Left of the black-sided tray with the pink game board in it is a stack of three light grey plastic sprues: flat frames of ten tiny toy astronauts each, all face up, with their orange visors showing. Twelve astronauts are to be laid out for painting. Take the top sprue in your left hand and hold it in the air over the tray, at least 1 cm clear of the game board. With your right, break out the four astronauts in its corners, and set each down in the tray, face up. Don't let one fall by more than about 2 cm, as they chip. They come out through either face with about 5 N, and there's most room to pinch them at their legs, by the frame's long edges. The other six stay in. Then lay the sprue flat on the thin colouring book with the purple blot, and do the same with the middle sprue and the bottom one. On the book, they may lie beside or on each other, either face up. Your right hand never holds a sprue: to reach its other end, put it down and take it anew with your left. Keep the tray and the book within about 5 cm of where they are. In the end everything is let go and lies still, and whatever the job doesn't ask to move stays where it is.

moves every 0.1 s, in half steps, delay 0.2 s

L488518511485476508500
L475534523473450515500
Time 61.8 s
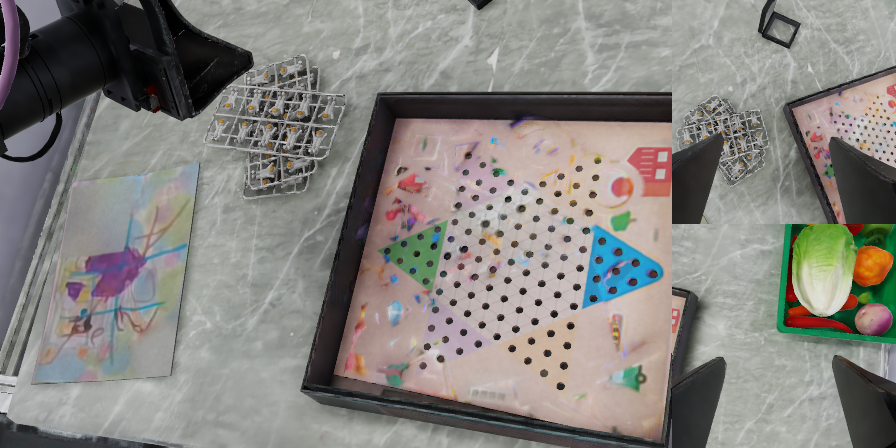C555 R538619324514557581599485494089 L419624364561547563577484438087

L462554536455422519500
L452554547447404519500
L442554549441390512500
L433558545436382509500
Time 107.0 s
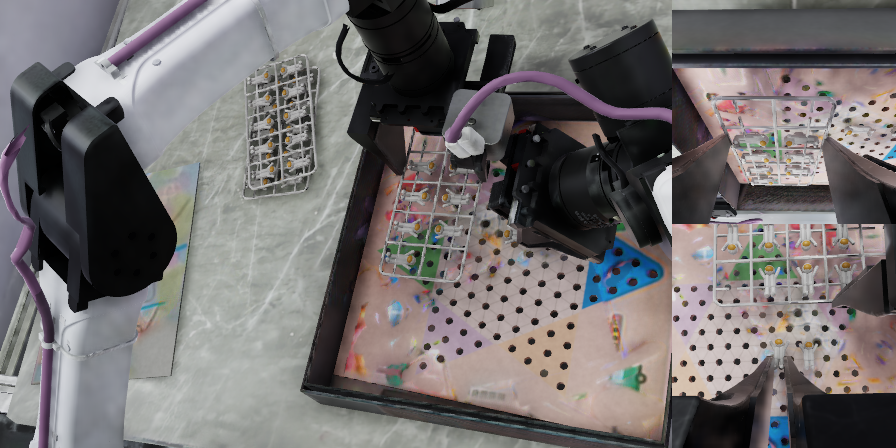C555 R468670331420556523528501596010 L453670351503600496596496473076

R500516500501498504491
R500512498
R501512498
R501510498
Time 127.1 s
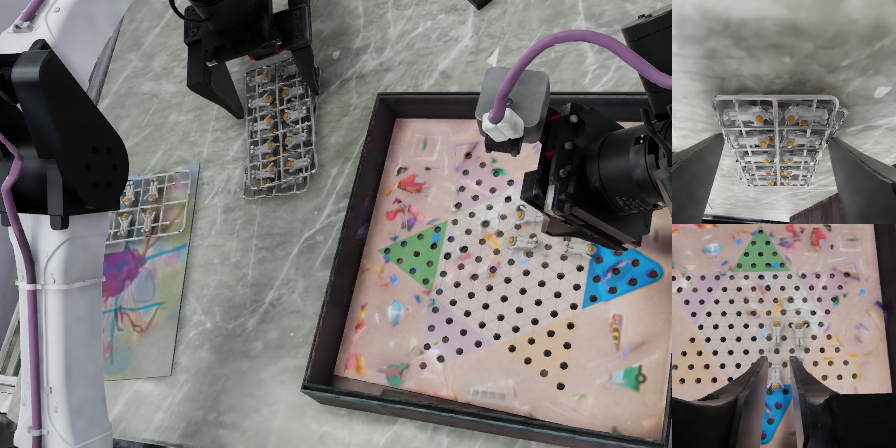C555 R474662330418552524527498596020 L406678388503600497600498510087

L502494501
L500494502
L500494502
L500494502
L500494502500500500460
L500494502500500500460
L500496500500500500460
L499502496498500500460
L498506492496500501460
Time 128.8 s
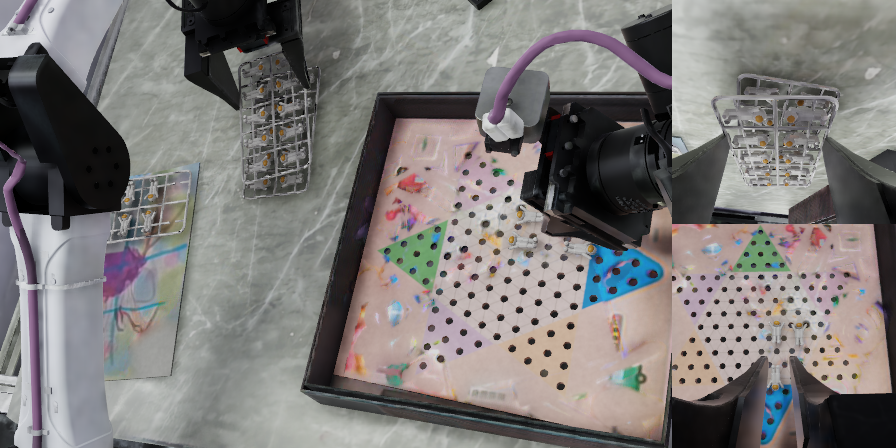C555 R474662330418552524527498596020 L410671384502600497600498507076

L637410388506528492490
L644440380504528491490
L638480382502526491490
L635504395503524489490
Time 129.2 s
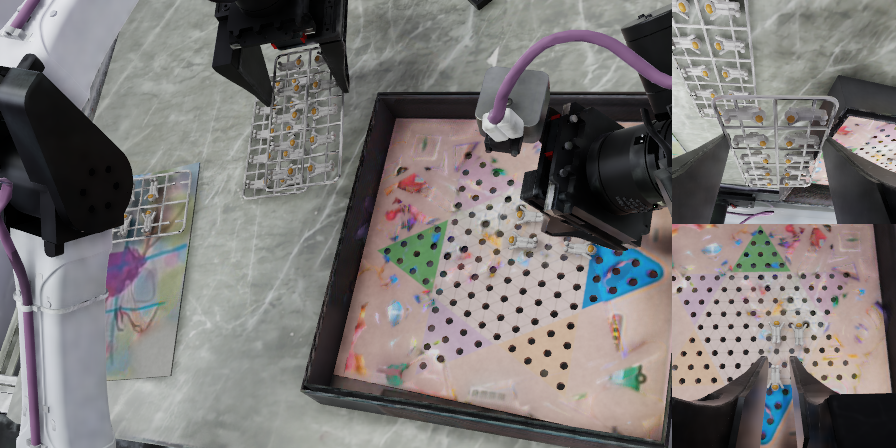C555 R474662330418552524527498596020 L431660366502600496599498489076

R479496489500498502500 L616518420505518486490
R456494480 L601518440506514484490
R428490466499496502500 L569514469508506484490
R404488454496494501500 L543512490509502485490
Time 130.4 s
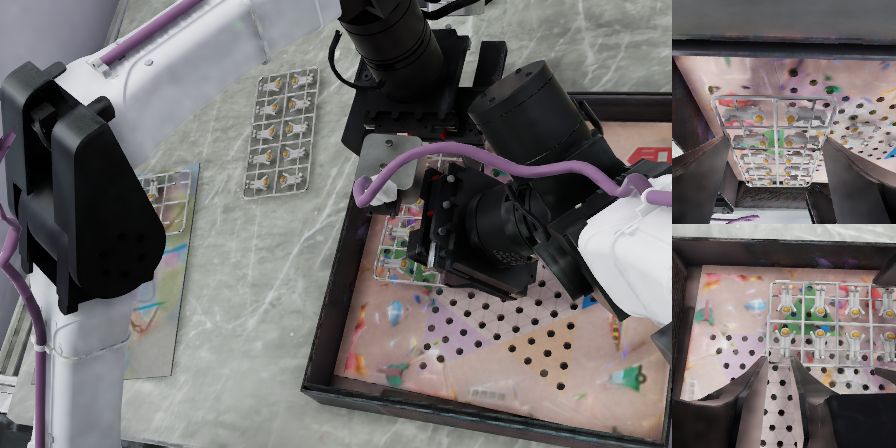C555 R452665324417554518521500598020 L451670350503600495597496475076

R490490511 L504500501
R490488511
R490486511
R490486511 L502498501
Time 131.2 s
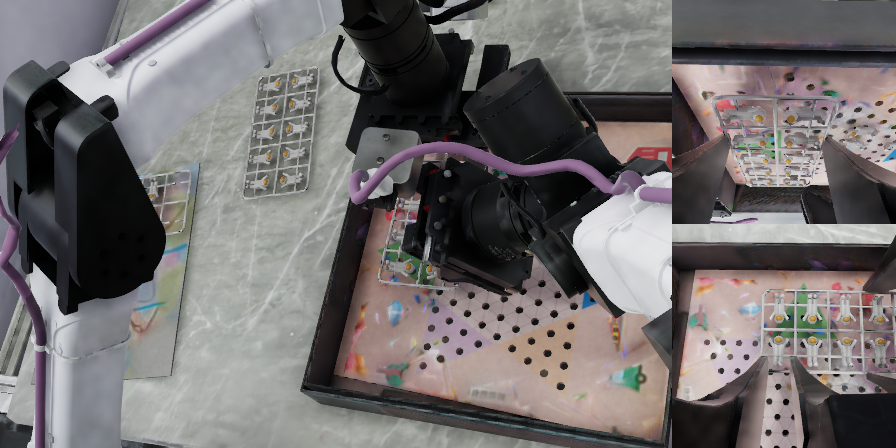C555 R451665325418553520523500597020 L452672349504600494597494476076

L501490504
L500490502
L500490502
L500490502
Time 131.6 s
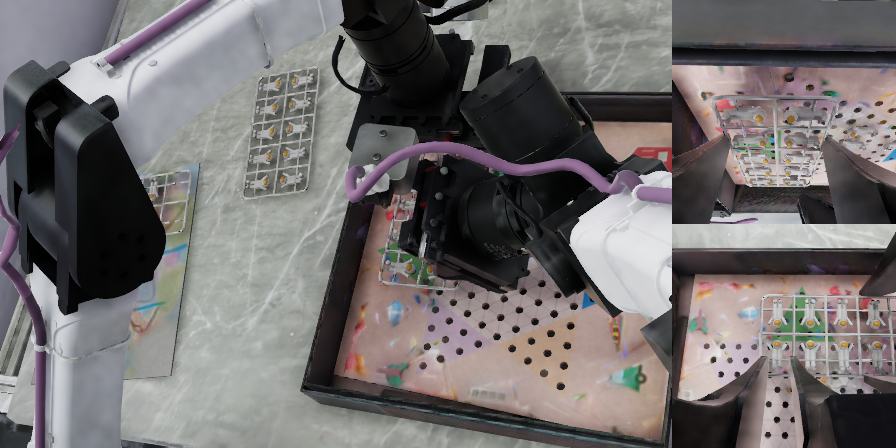C555 R451664325417553520524500597020 L452672349505600494597494476076

L500490502
L500494502
L500496502
hold
hold
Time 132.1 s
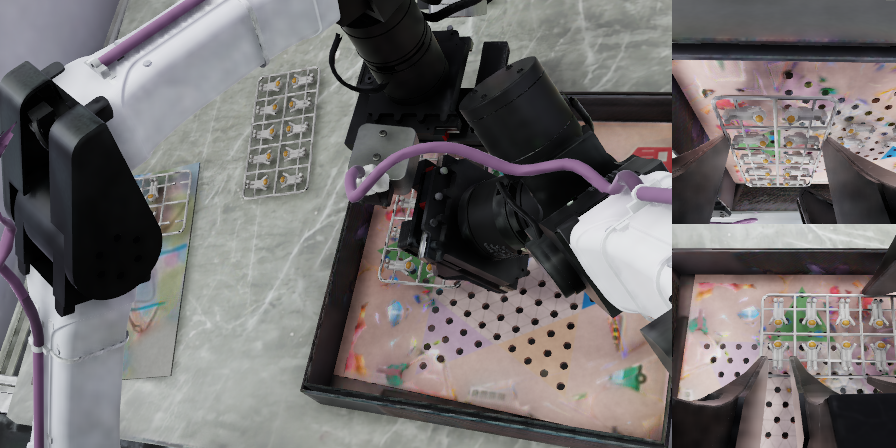C555 R451664325417553520524500597020 L452671350505600495597494476076

hold
R500504498
R501512496498500499500
R501516496
R503522495495500497500
R503526495493500498500
R503528495493500498500
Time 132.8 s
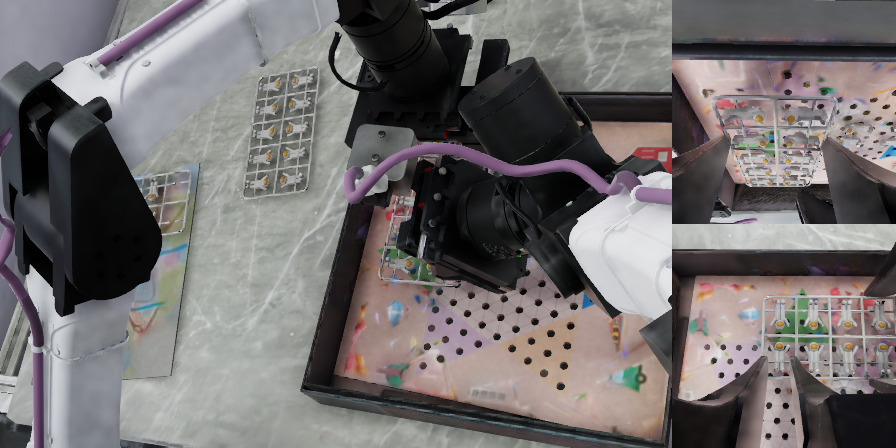C555 R451665325417553520523500597020 L452670350506600495597493475076

R503524495493500498500
R503516497
R503512497
R503512497
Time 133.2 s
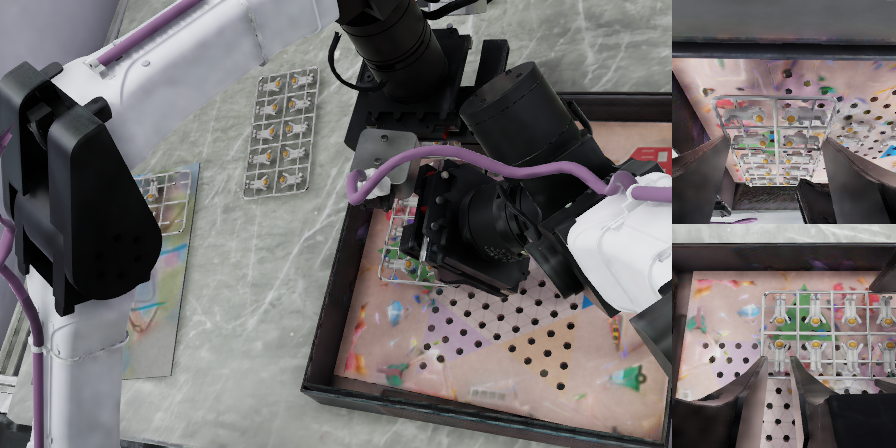C555 R451666325418554519523501597020 L452670350505600495597494476076

R503512497
R503512497
R503510497
R501506498
R501504498
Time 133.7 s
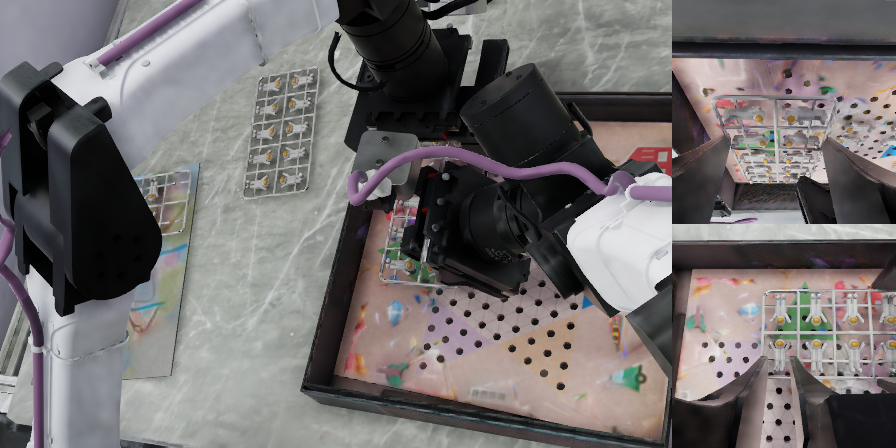C555 R451667325418554519523502597020 L452670350505600495597494475076

R501504498
R501502498
R501502498
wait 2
R501502496
R499502496
R501502496
hold
R501502498500500500481
R501502496500500500481
R501502498500500500489
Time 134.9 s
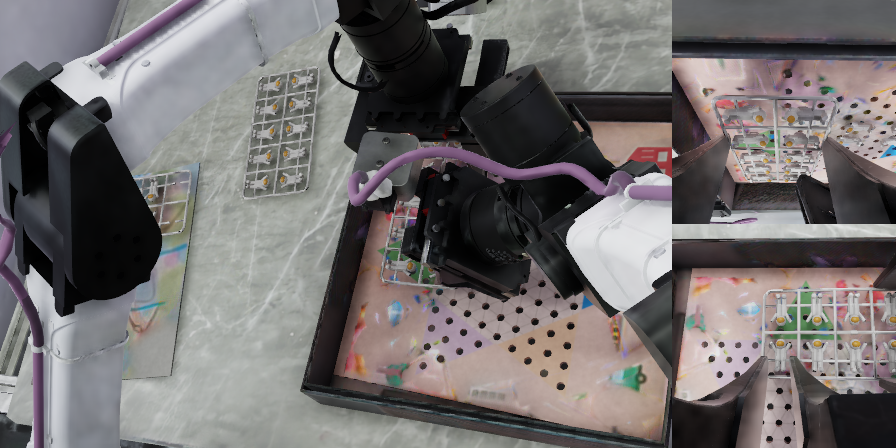C555 R451667325418554518523502597011 L452670349505600495597494476076

R503504497500500498490
R503504497500500498490
R501502498500500498490
R501494498502500500490
R502484500
R502472500
R504462499500500498490
R503452497
R502442500
R506444492
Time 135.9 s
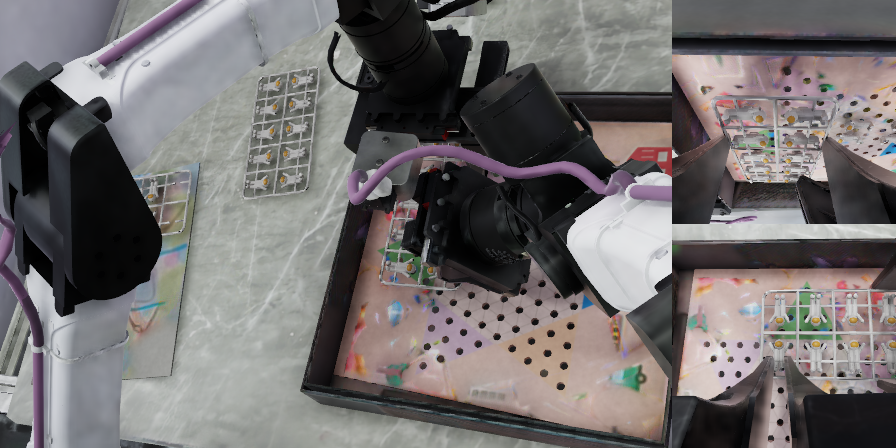C555 R451666324418555518523503597011 L452670349506600494597492476076

R513444486 L499502504
R532452463505502503490 L498504507
R547462441507502502490 L496504507505502505490
R554486419507504504490 L493504512507502504490
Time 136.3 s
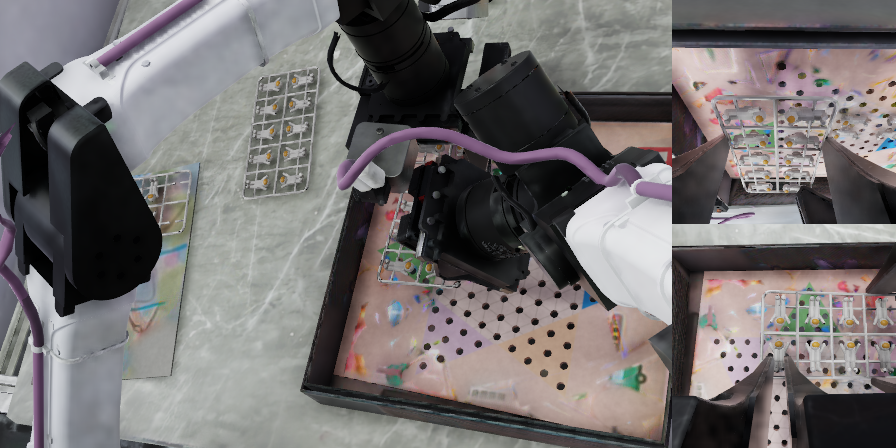C555 R452662323418555518523503597011 L453670347507599491597491477076

R551504415505504505490 L488504517507502504490
R528522439510506506490 L492502502
R509528463512506507490 L498500492
R495522489516506506490 L501500487494500499490
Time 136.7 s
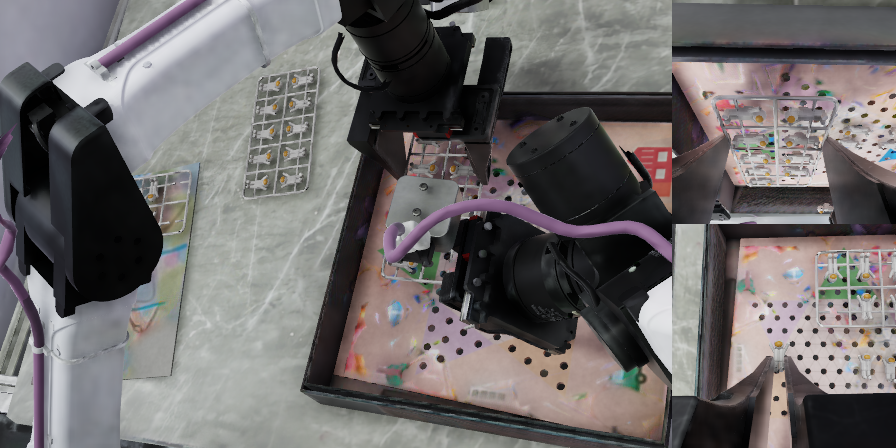C555 R461665307419556518524505597011 L452671351505600498597495475076

R488516509518506508490 L502500485494500499490
R486508520516506506490 L502500485494500499490
R491510521511504503490 L503500487494500499490
R494508518506504501490 L501500487
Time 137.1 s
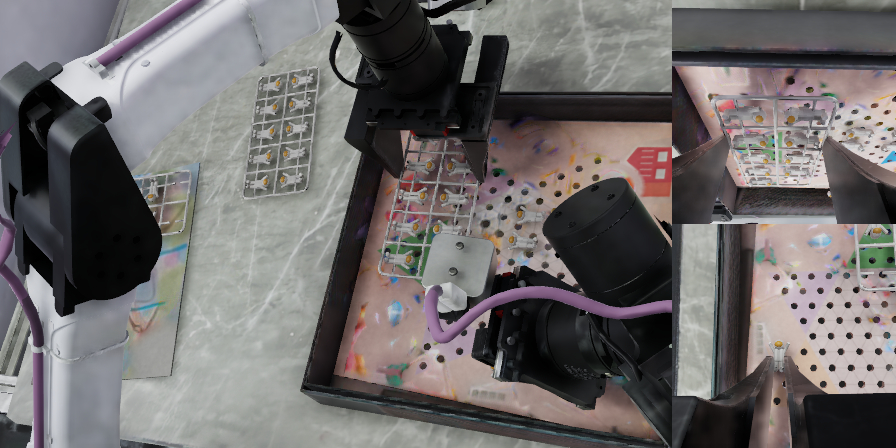C555 R462671303418554520526504597011 L452671351505600498597495475076

R494504516506504501490 L500500490
R495502514506502499490 L501500494
R495500514506502499490
R497498511506502499490
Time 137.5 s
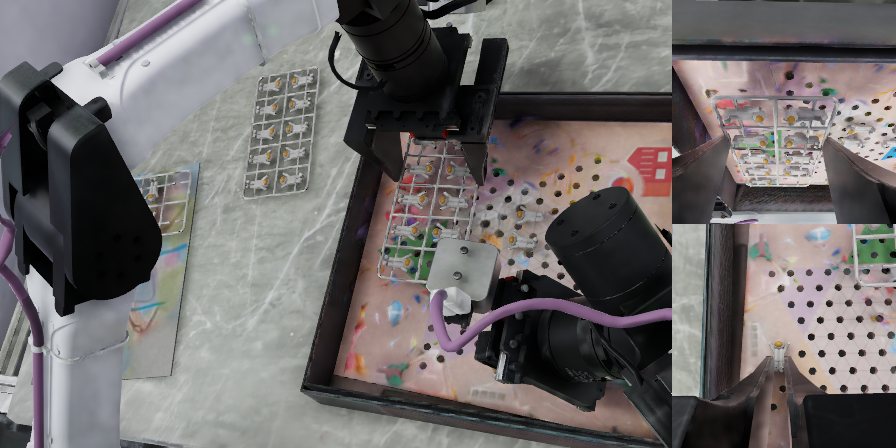C555 R462674304419555520526504596011 L452670350505600496597494475076

R495498512506502499490
R495498512506502499490
R497498511506502499490
R497498511506502499490
R497498511506502499490
R497498511
R497498511
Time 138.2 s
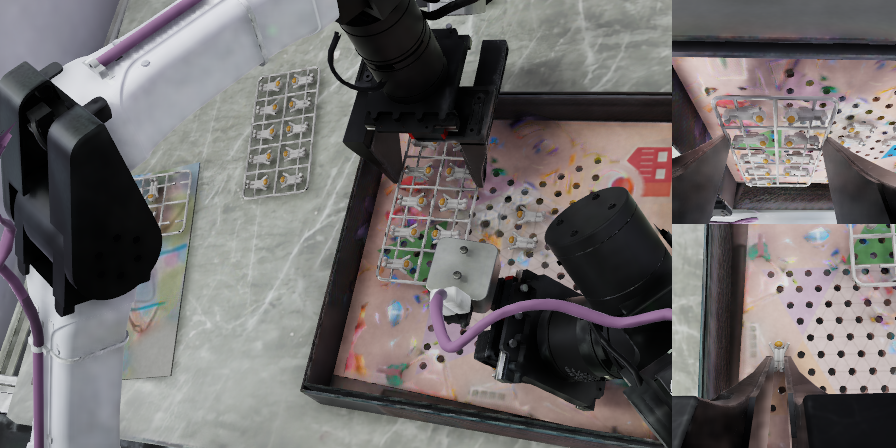C555 R462674304419554521527504596011 L452670350505600495597494475076

R496498509
R498498507
R498498507
R498498507
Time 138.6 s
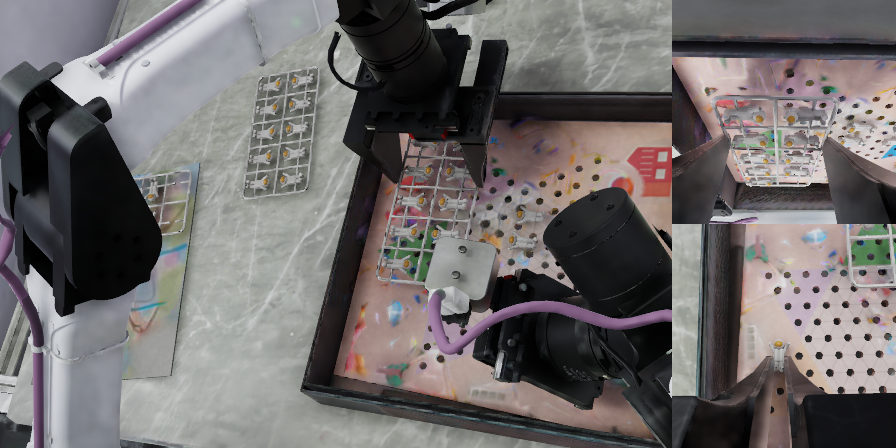C555 R461674305419554521527503596011 L452670350505600495597494475076

R499498504
R499498504
R499498502
R499498502
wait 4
R500498502500500500514
R500498502500500500509
R500498502500500500508
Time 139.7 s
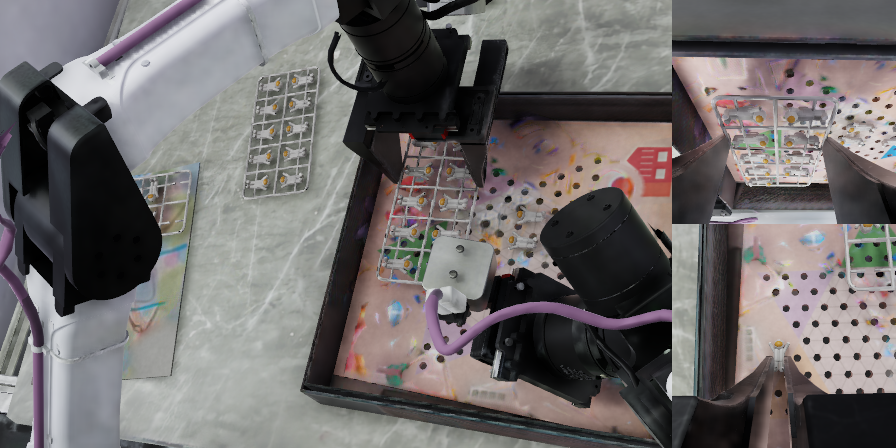C555 R461674305419555522528502596016 L452670350505600495597494476076

R498496500
R498492499
R498494499
R500494498
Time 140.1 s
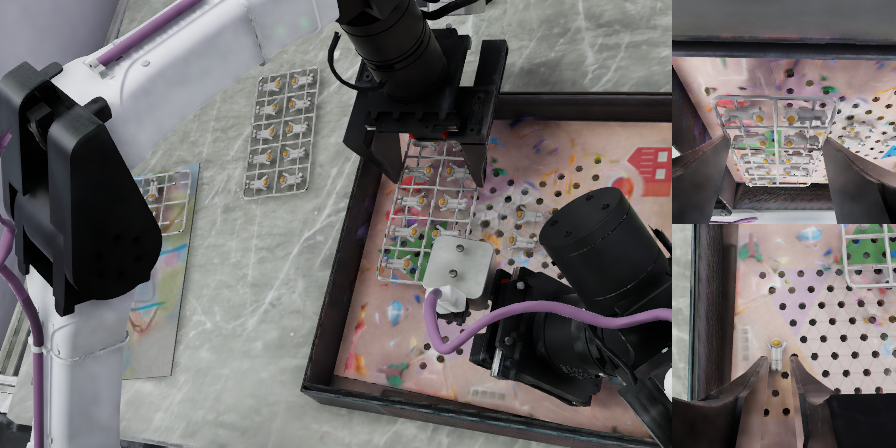C555 R461674306420555523528502596020 L452670350505600495597494476076

R498486499503500503500
R496478501505500505500
R495468503508500506500
R495460505510498508500
R495446503508498506500
R496438501505498505500
R484436529
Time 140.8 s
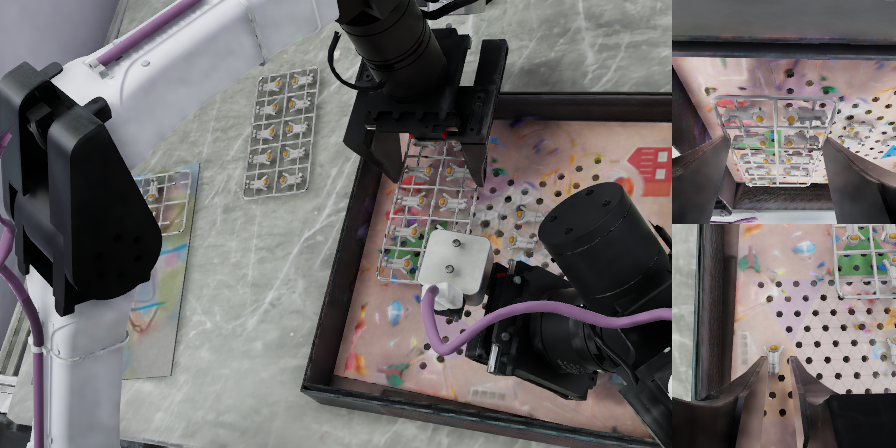C555 R461669307418552525528498596020 L452670350505600495597494476076

R474446554498496500500
R459474576493496498500
R451504584486496495500
R444528565484496494500
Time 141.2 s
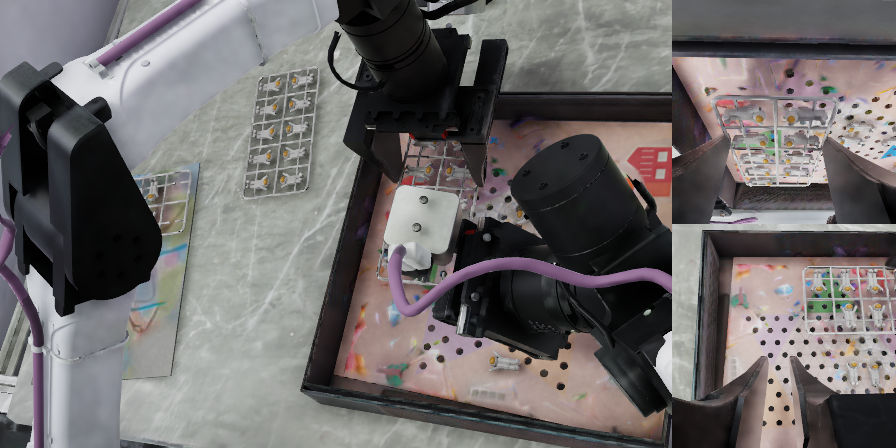C555 R455657316416548527527493596020 L452670350505600495597494476076

R438530548486496495500
R436522526489498497500
R433514514491498498500
R445518509491502498500
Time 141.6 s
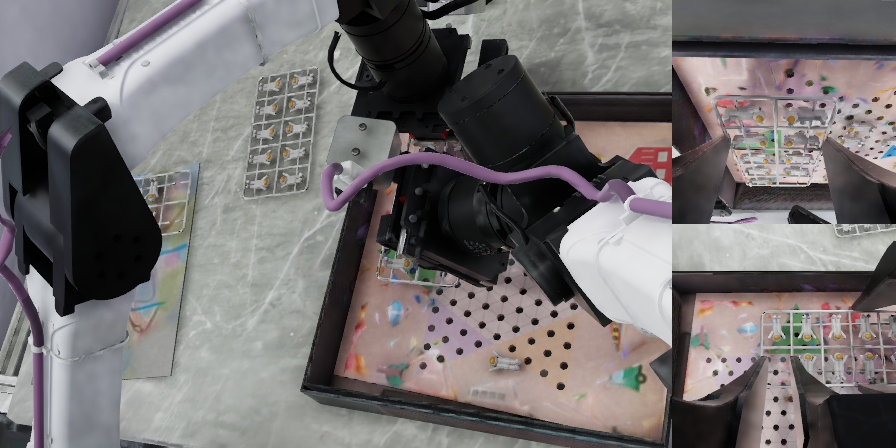C555 R444660327417551522524496597020 L452670350505600495597494476076

R457524510491504498500
R479530507491506496500
R493528504491506496500
R499520502493506498500
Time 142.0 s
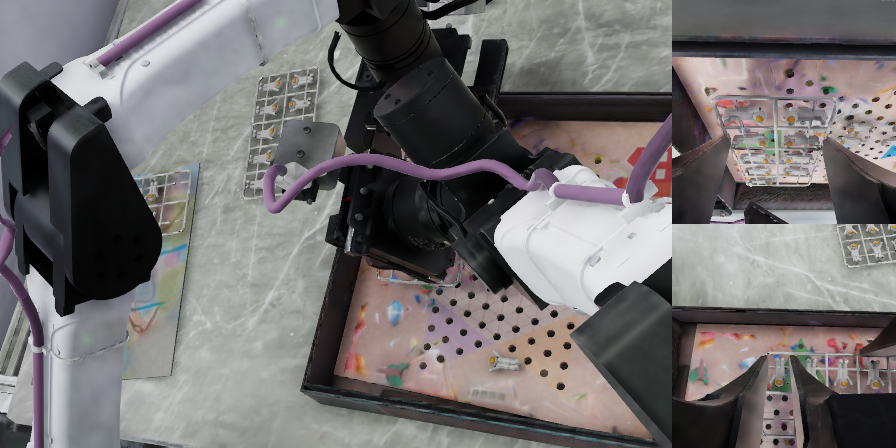C555 R437662328417551520522497597020 L452670350505600495597494476076

R500514502494506499500
R500512502494506499500
R500512502494506499500
R500512502496504499500
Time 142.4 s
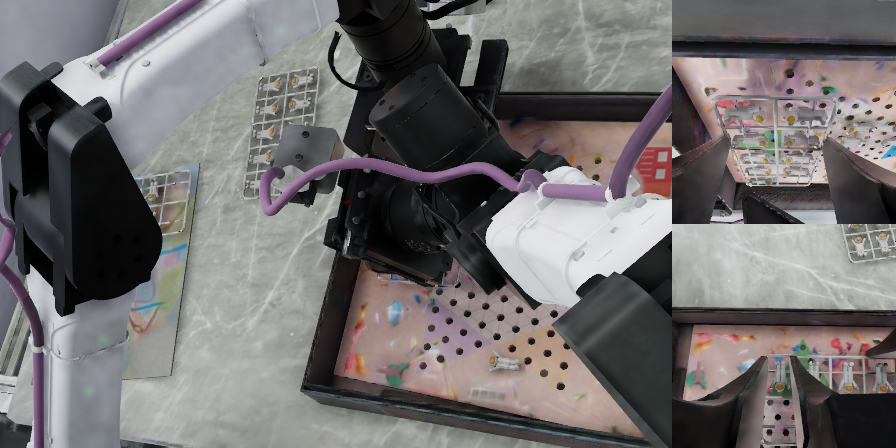C555 R437663329417552520523499597020 L452670350505600495597494476076

R500510502496504499500
R500510502
R500508502
R499504502
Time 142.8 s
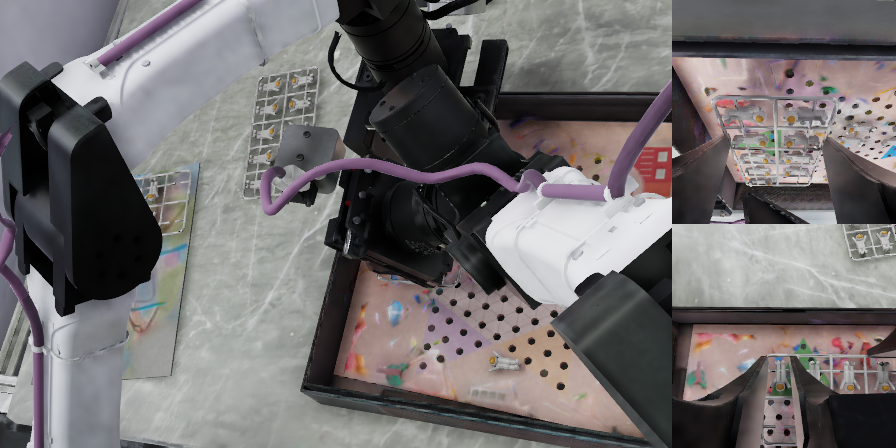C555 R437664329418553520524500597020 L452670350505600495597494476076

hold
hold
R498496500
hold
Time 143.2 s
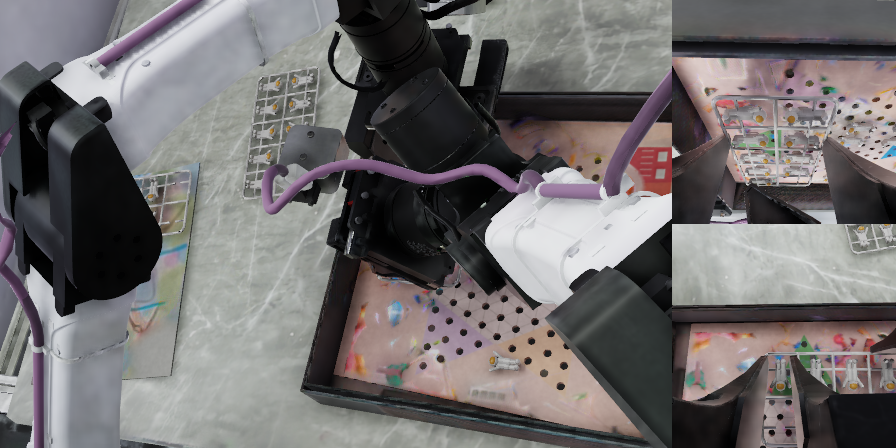C555 R437665329418554521525501597020 L452670350505600495597494476076

hold
R498502500
R499506502
R499512502500500498500
R500518500
R500518500498500499500
R502514500
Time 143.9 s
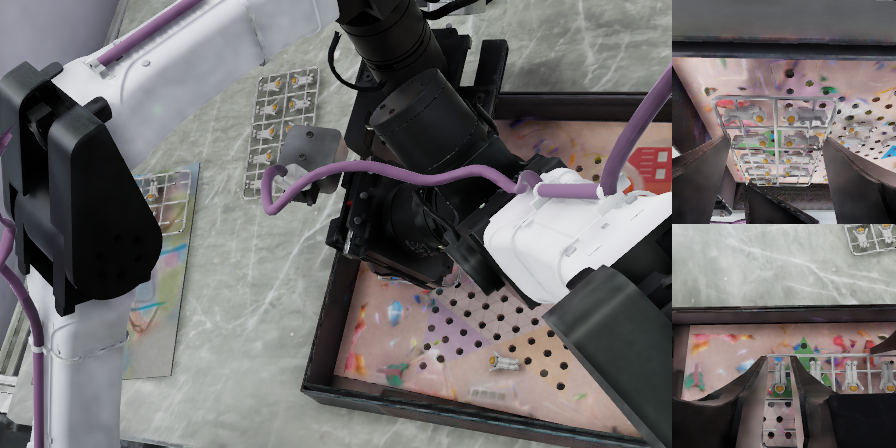C555 R437666329418554521525501597020 L452670350505600495597494476076

R502510500
R502506500
R502506500
R501506498
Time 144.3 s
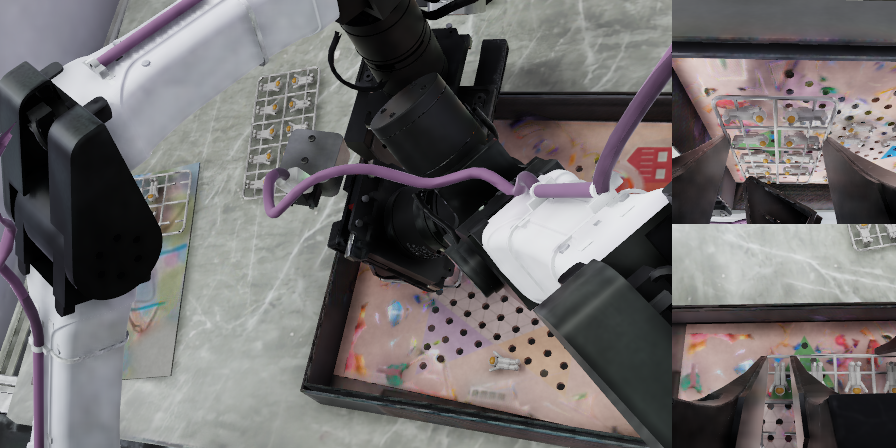C555 R437667329418554521525501597020 L452670350505600496597494476076

R503506497
R503506497
R503506497
R503506497
R503506497
R503506497
R503504497
R503504497
R503504497
R503504495498500499481
R501504496498500499481
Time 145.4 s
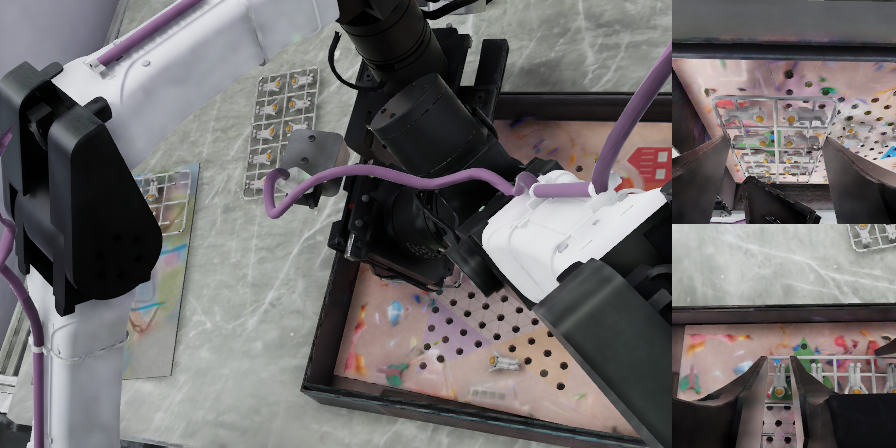C555 R437667329418554521525501597020 L452670350505600496597494476076

R501504496498500499489
R501504498498500499490
R501504498498500499490
R501504498498500499490
R501494498
R501484498500500500490
R501472498
R501460498498500499490
R501450498
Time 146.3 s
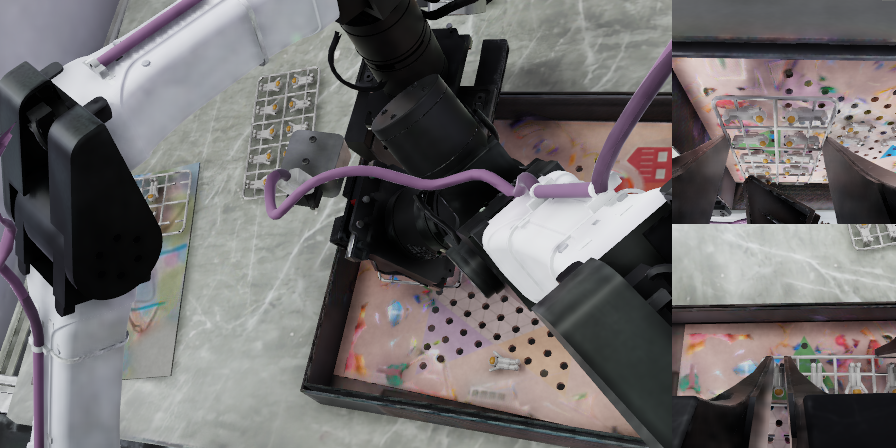C555 R437668329418554521525501597011 L452670350505600495597494476076

R501438498
R513434493
R521434487 L497502505
R554442468505500503490 L498502507
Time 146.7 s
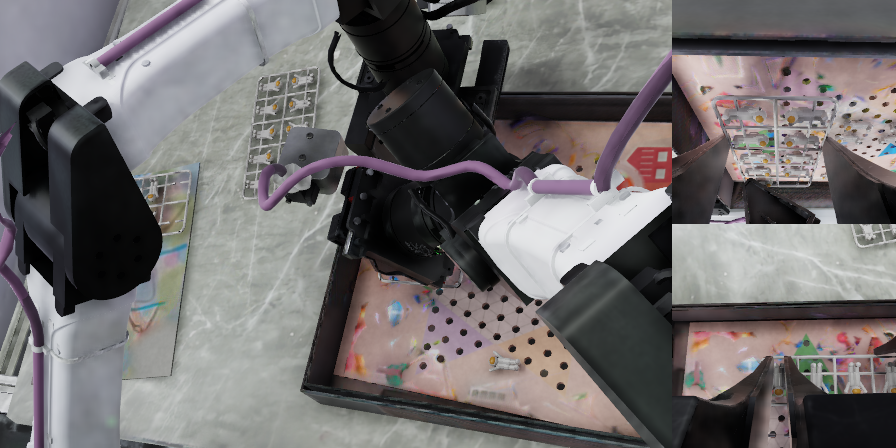C555 R437666328419556519525503597011 L453670349506600494597493477076

R582452447507500504490 L496502509
R617462430507500504490 L493504512507504502490
R635470422 L476508527510506508490
R622486425507500502490 L473508523506502507490
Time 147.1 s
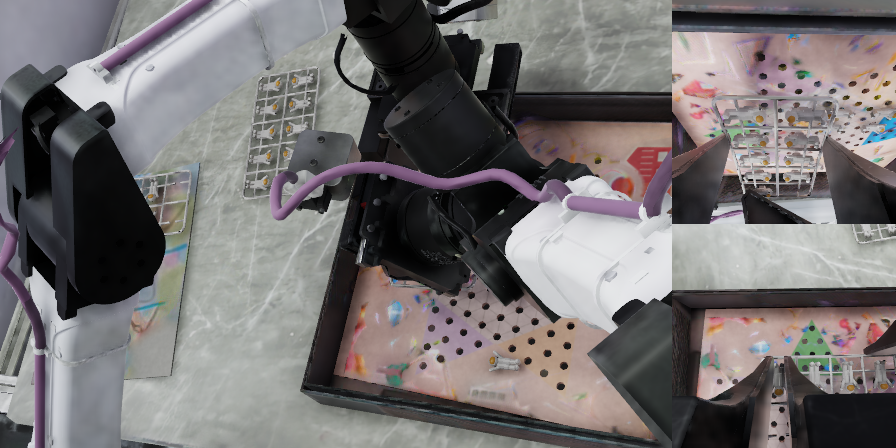C555 R446662321419555521526502597011 L456669346509599493597490477076

R595498427511496503490 L488506503
R561522431511494503490 L505498486
R539532441511494503490 L510490483497500495490
R515532470514496505490 L510472483497500495490
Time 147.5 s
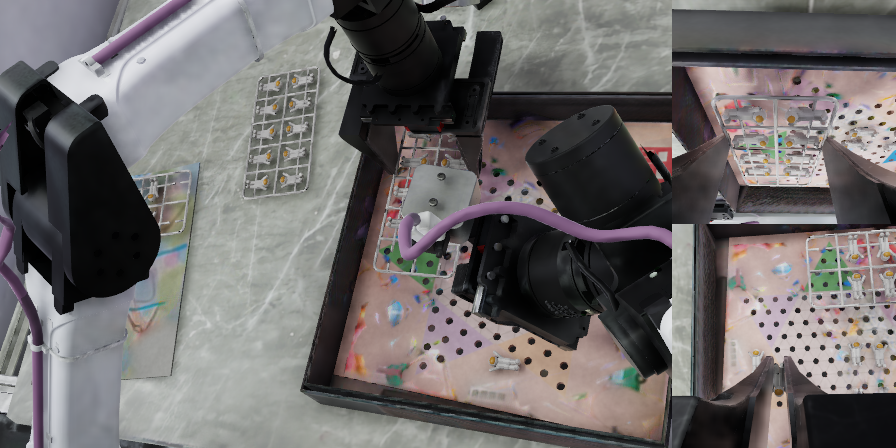C555 R466665307420556522529504596011 L451670352504600498597495476076

R504526493518496506490 L510454483498500492490
R495510512518496508490 L498432482498490492490
R492506516514498505490 L487414481498482492490
R493502514509498504490 L455410474502456491490
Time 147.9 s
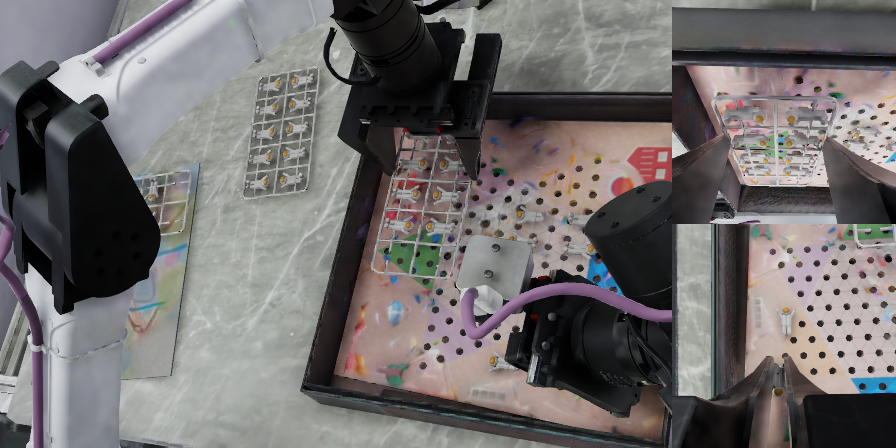C555 R468672302420556522528504596011 L450670351503600497597496476076

R495500512507498502490 L424408469504432491490
R496500507506498501490 L375424459506398490490
R497500505 L351442464508374490490
R498496507504498501490 L337464464510356489490
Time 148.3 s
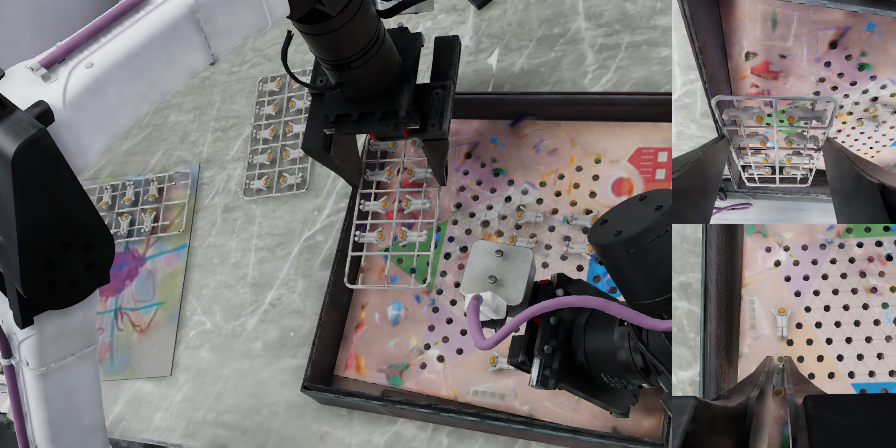C555 R468674302420555522528504596011 L438662346502600496600497497076

R499494506506498501490 L338474470512348491490
R498494507506498501490 L338480470514344490490
R498494507507498502490 L339482472515344492490
R498494507507498502490 L338492470513346493490
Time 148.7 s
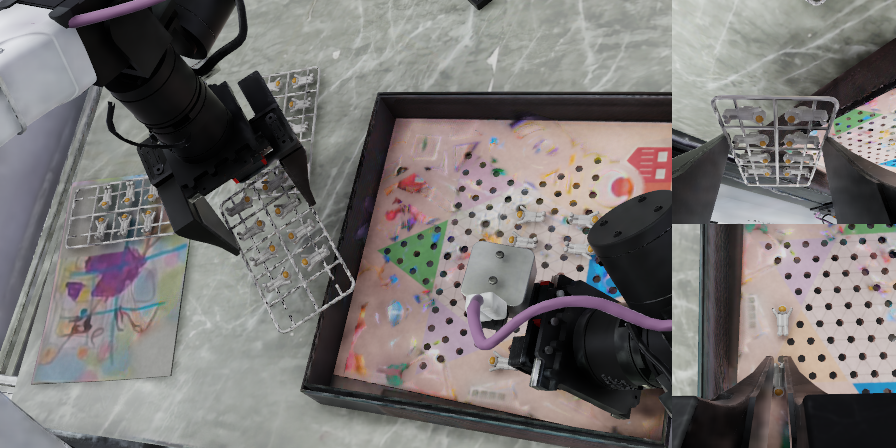C555 R468674302420555522528504596011 L404659338503600502572497570076

R498494507506498501490 L336504470511350493490
R499496504 L353530472509364494490
R499496502 L370552474507380494490
L405562484507406494490
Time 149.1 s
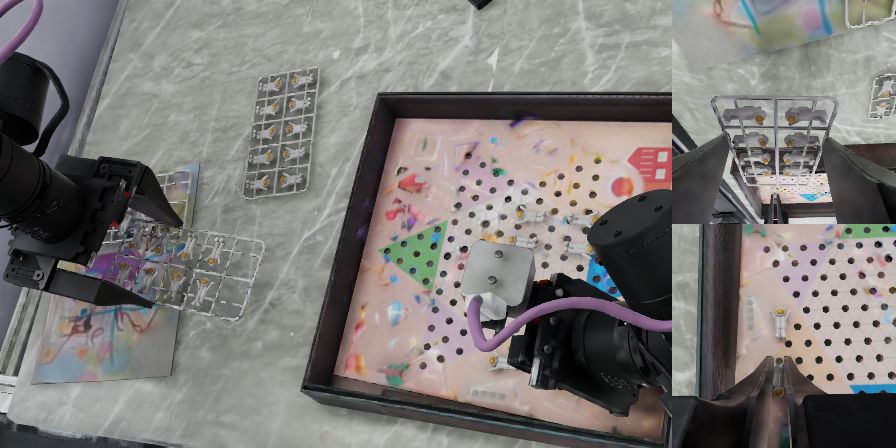C555 R468674303419555522528502596011 L379660333500600507513493599076

L427564495509426496490
L455554509512452497490
L475548516512468497490
L494540516505482497490
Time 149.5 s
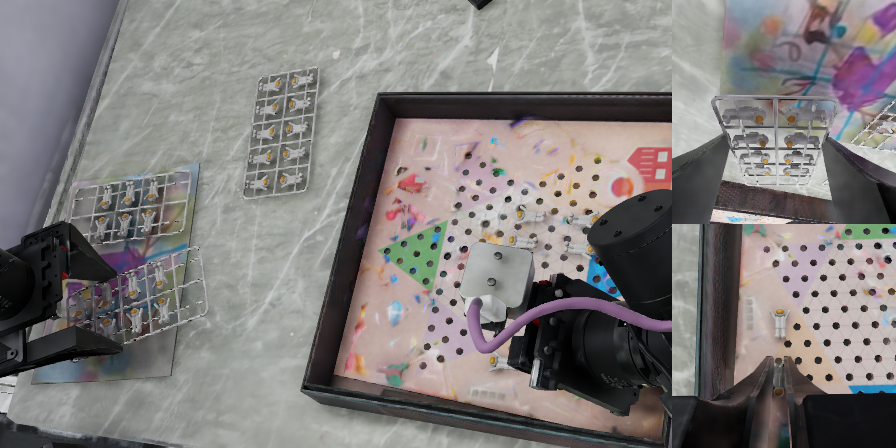C555 R468674303419555522527501596011 L364670328497600506472493596076

L503534512501488494490
L506524509498490492490
L507516504498490492490
L509508502499490494490
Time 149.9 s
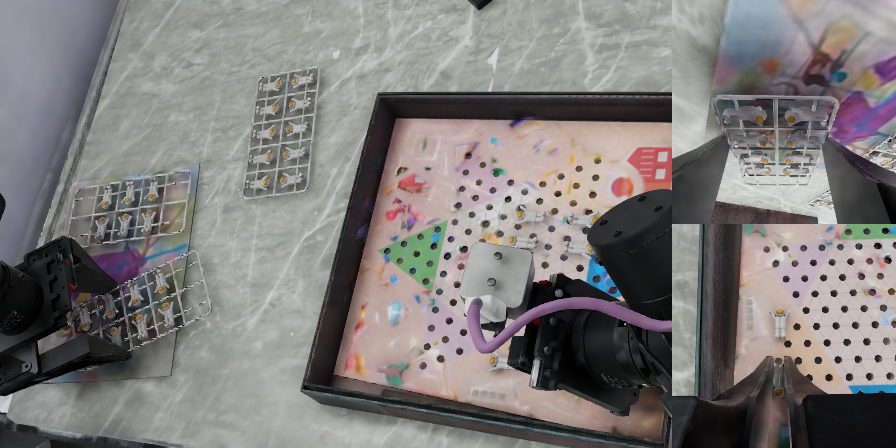C555 R468674303419555522527501596011 L362676329497600506468493594076

L511504502501490494490
L510502500501492494490
L510502500501492494490
L512502499501492494490
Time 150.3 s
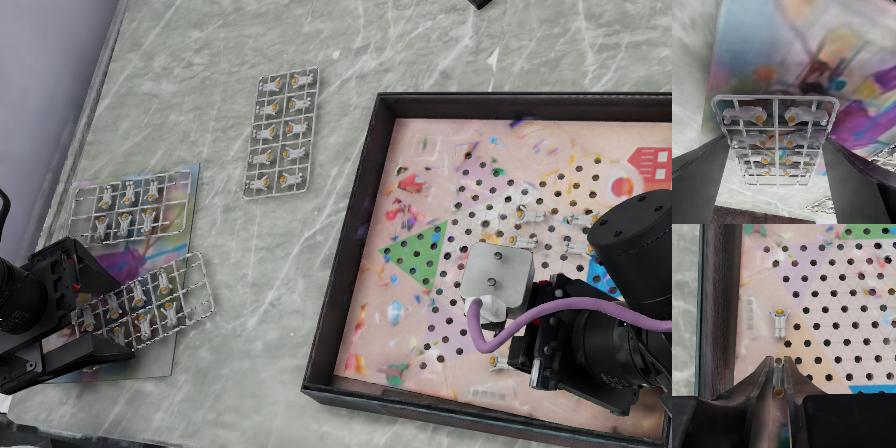C555 R468674303419555522527501596011 L362677329497600506467494594076

L512502497501492494490
L512500497501494494490
L508498500501496494490
L505496503
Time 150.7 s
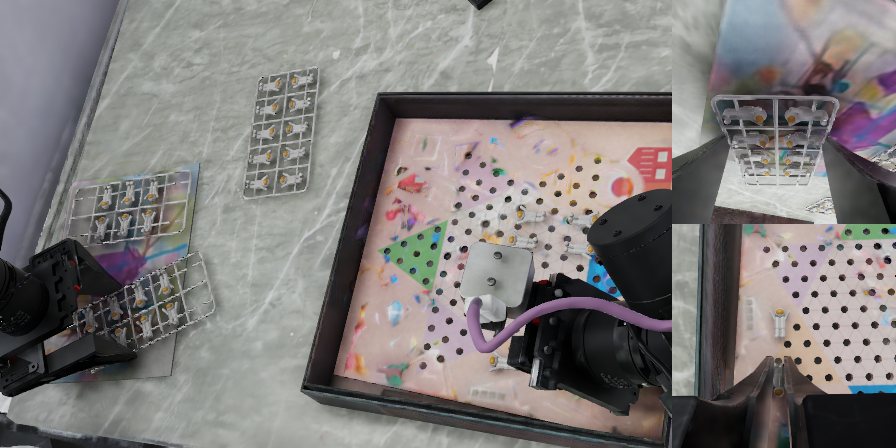C555 R468674303419555522527501596011 L363678329498600505465495593076

L502498501
hold
hold
hold
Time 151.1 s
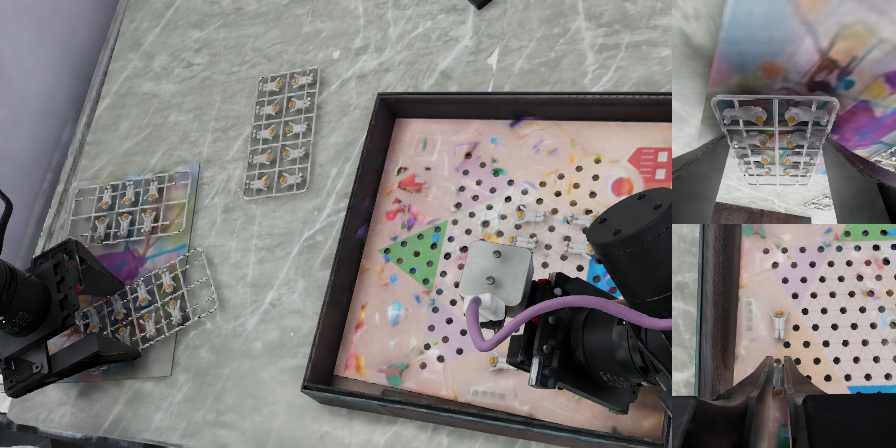C555 R468673303419555522527501596011 L363678329500600506464495593076

hold
R500500500500500500514 L500498500498500500514
R500500500500500500509 L500498500498500500512
R500500500500500500508 L500498500498500500511
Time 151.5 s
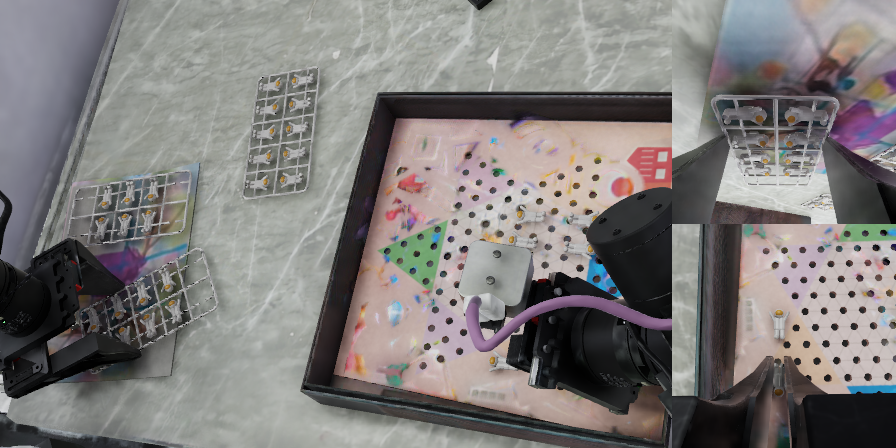C555 R468673303419555522527501596016 L363678329500600506464495593081

hold
L499498502
L497498505
L497498505
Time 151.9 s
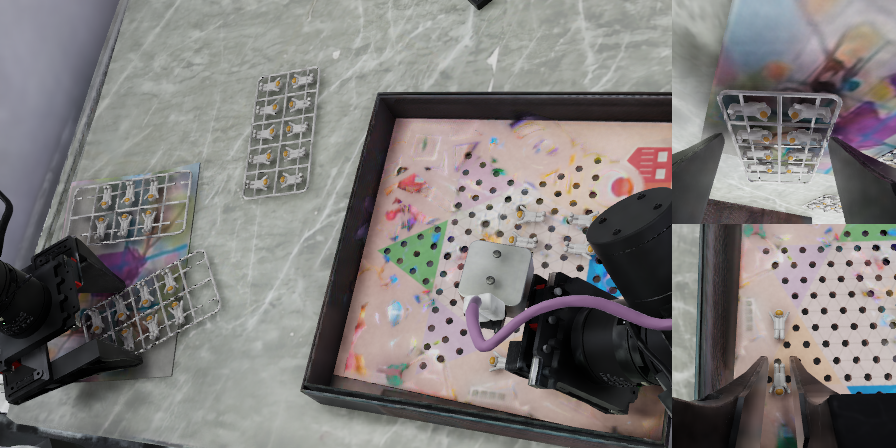C555 R468673303419555522527501596020 L364678328501600505463496593087

R500492502502500501500 L498490507505500503500
R499484504505500503500 L498484507509500504500
R498474507508500506500 L496472509514500507500
R496468507510500506500 L495462512518500508500
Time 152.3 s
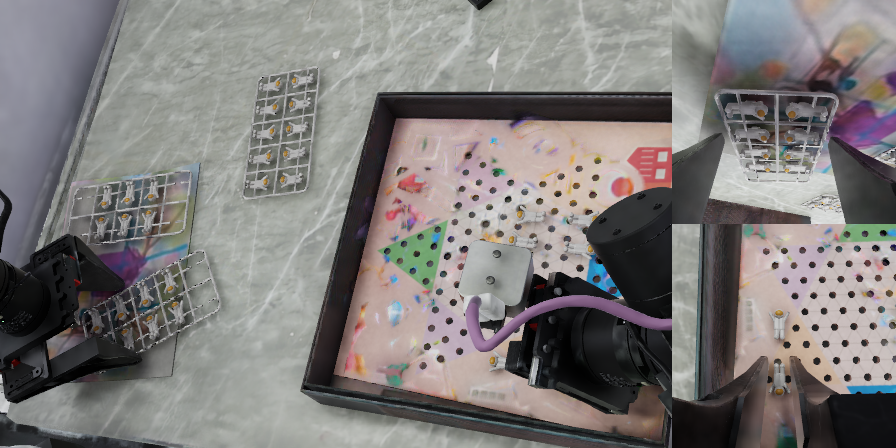C555 R467672304419554523527500596020 L363677329500600506463495593087

R497464505507500504500 L496460509514504507500
R499462502 L499464504509508504500
R500464500 L505472503503532503500
R501472498 L509476502500554502500
